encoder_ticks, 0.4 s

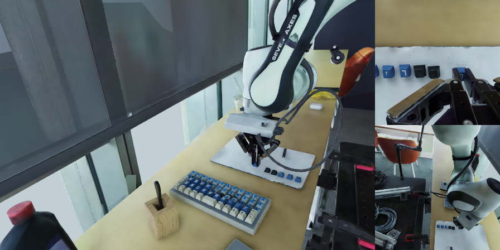R joints 4 39 -7 -121 13 160 77, 555 -46 32, 0 0 -100, 100 -2 0, 13. Camera 352 557 450, 56 -72 -41, -81 -57 -9
2097,2489,1964,668,2201,3864,2927,13

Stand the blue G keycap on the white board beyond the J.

2096,2497,1966,666,2203,3872,2926,0
